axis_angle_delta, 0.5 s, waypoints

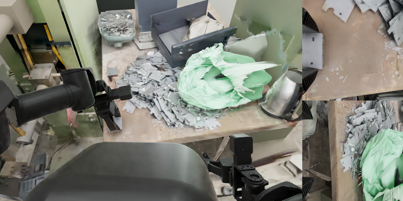R 367 -240 119, 79 9 -60, 12 -99 1, 94. L 554 141 25, 3 -25 -97, -100 -9 -1, 67. Camera 15 -25 787, 66 2 -75, 1 -100 -2

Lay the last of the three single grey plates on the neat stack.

left position: 0.0 0.2 -0.1; rotation: 0.97 0.18 -0.19 0.2; gripper: 8.0
